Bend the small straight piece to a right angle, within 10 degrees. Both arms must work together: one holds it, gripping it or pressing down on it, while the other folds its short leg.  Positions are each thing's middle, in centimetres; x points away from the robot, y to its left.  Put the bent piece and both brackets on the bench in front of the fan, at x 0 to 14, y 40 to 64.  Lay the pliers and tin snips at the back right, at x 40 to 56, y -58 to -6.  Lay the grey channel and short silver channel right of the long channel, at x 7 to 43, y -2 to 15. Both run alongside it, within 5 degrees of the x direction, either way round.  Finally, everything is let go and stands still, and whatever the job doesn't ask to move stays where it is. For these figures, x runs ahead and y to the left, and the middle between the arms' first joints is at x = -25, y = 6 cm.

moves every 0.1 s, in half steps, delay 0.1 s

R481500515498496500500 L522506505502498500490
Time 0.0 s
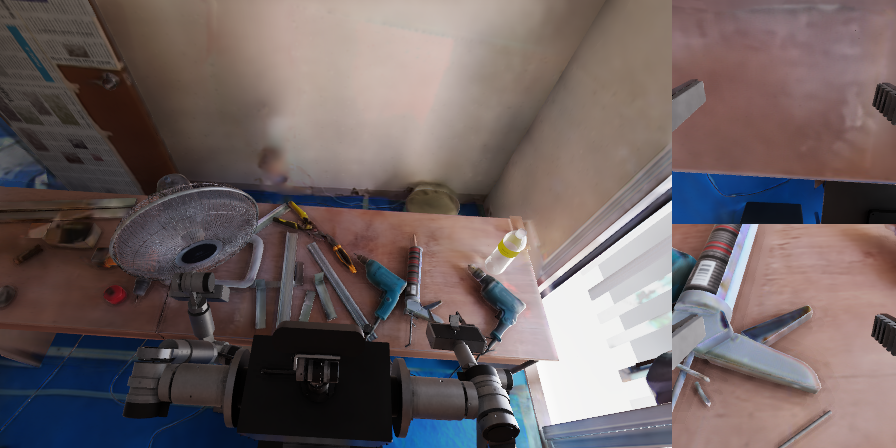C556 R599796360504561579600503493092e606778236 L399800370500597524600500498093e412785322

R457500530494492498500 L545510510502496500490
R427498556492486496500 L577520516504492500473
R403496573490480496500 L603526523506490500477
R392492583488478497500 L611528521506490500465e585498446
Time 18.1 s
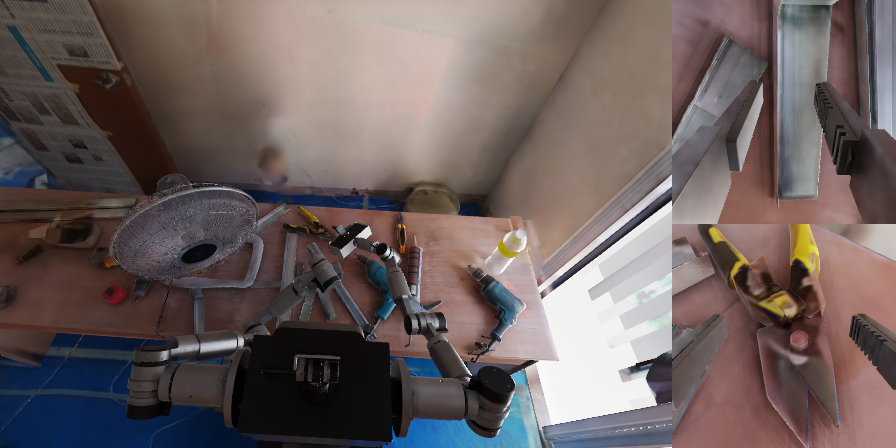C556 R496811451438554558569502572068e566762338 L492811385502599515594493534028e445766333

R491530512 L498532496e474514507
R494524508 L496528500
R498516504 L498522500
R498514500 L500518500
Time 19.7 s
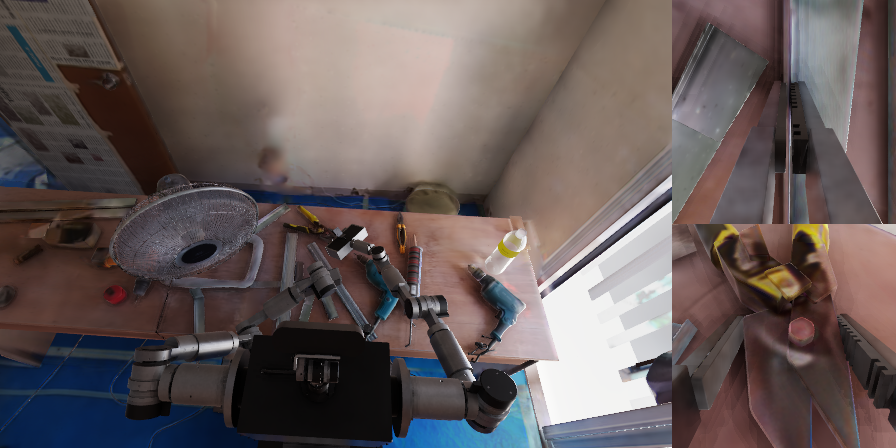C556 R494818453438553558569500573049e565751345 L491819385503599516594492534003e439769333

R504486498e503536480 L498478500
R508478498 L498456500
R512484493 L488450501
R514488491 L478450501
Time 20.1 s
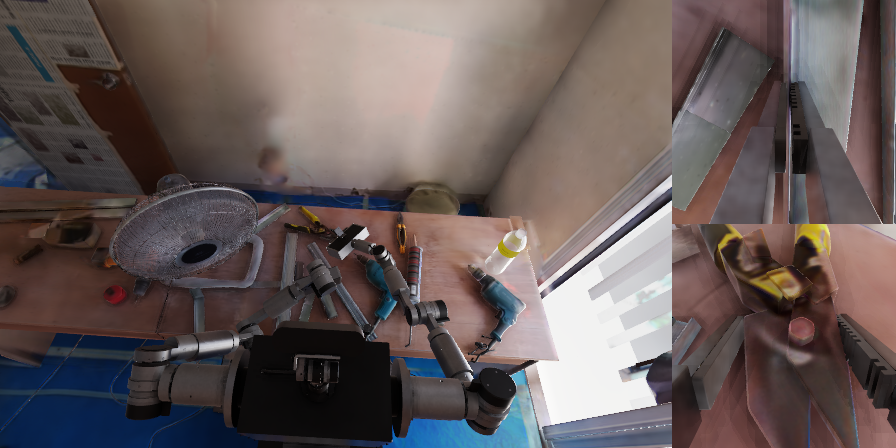C556 R496816452439554558568500573048e566757342 L490813384502599515594492535003e440768334

R506494492 L486472501
R496498494 L496492502
R494496496
R494496496
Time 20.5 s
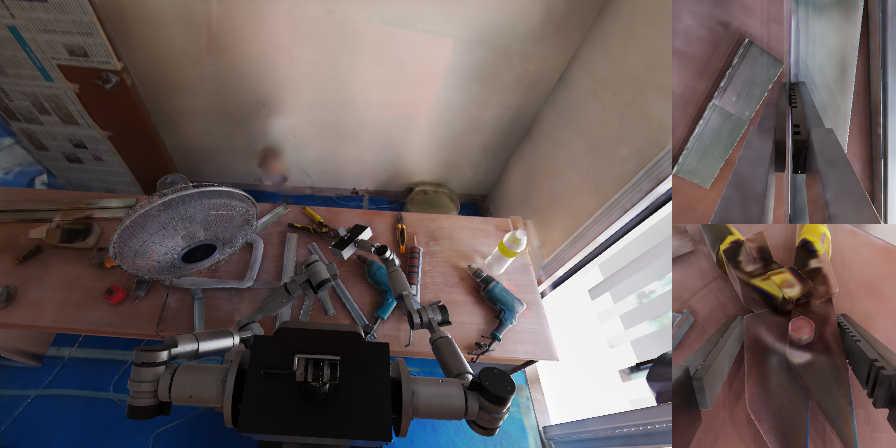C556 R499816452439554558569500573048e568760341 L488809384503599516594492534003e440767335

R494498496
R494498496
R494498496
R496498498
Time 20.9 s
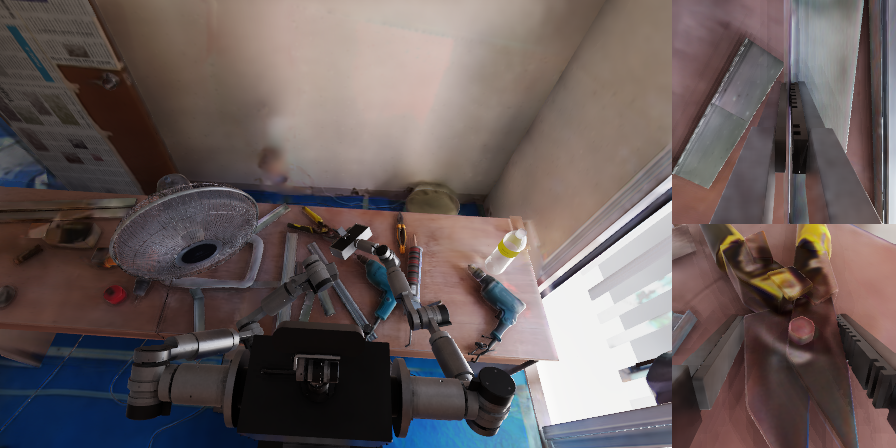C556 R498816452439554558569500573048e568760341 L488809384503599515594492534003e440767335

hold
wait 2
R524500499496504496490 L476500495500502502498
R546500498492508492490 L454500492
R568500497489512489490 L415502488498504504498
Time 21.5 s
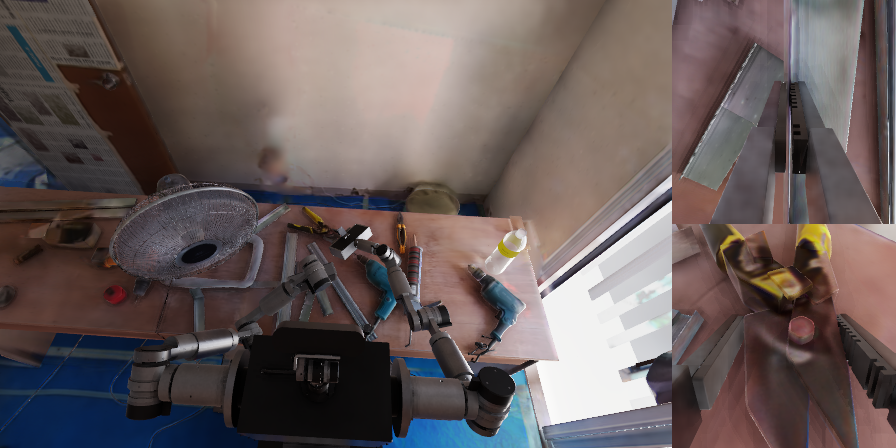C556 R500815451440556557570501571048e569762340 L485809384502599516594492533003e437769335

R580502496487514487490 L387502483498506504498
R586504498485516485490 L371504482498506504498
R586502498485518487490 L367504480498506504498
R586502498487522489490 L367502480498504504498
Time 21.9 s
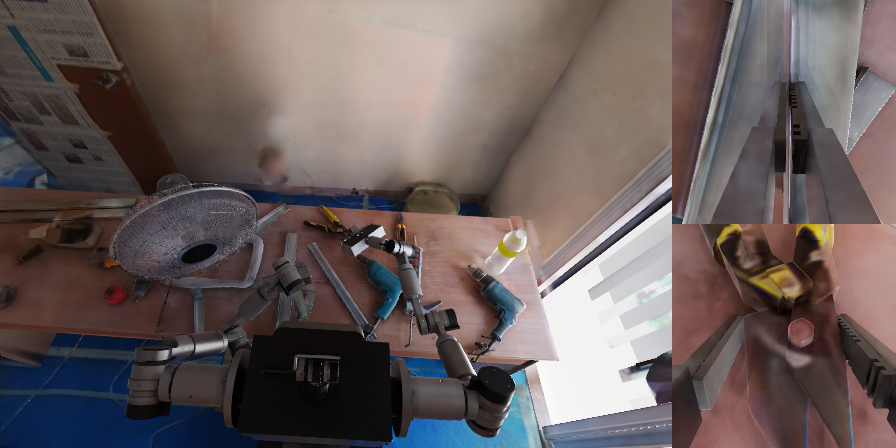C556 R516815451452566557578502563048e576765339 L462809381500599515596495529003e423776334

R586504498488524491490 L367504478498504504498
R584502498488524491490 L367510474500504504498
R584502496488526491490 L368516468500504504498e414530458
R584502498488530493490e506504496 L370520464498504504498e415526448
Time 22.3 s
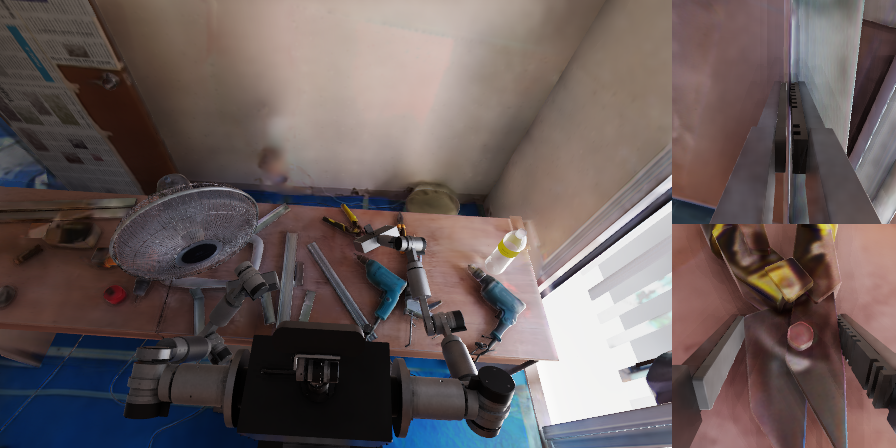C556 R534815450467575557588502548048e581766338 L434810376499599515597498525003e404782329

R586504498490530494490e504502498 L372522464
R582504496490530494490 L374520466498502502498
R580504498490528492490 L376518468
R548514500494516494490 L391516473
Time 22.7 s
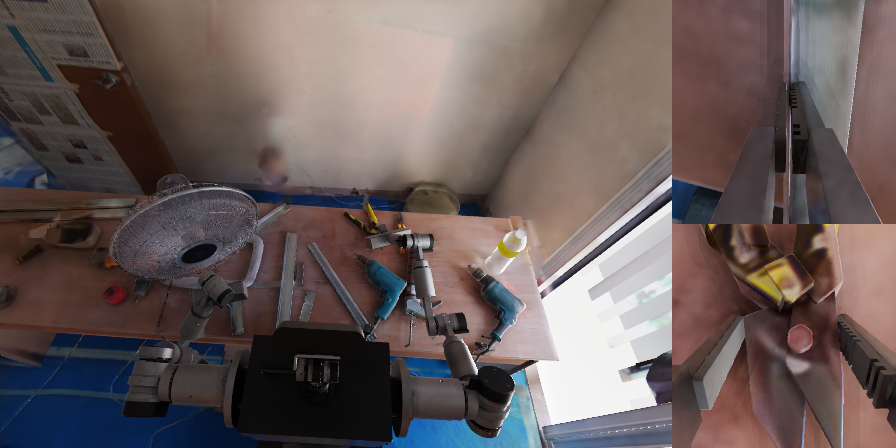C556 R551816449483581556596502527048e582767338 L407814369497599514597500523003e386786318

R516524501 L403516477500500502498
R504518500500500500519 L445522487
R502506500500500500519 L484528495e499508470
R502504498500500498513 L498518500500500500514e511508485
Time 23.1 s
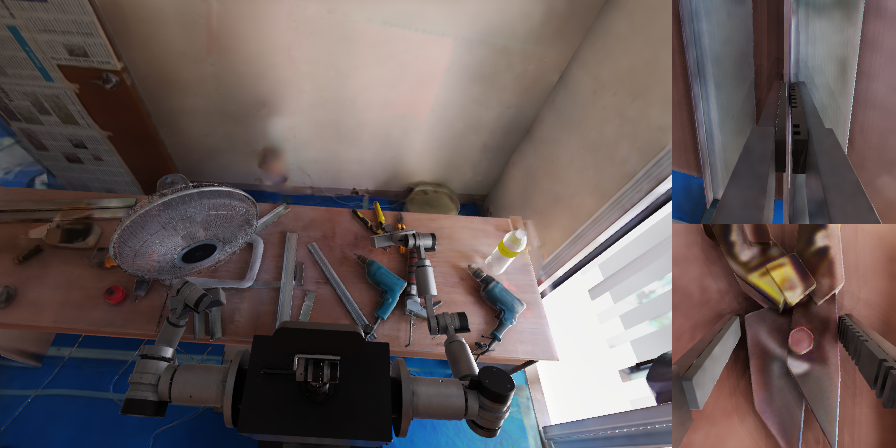C556 R555818450487582556598501522059e583766339 L391818366496599514597501523003e374786308

L500506500500500500514
L500500500500500500509
hold
hold
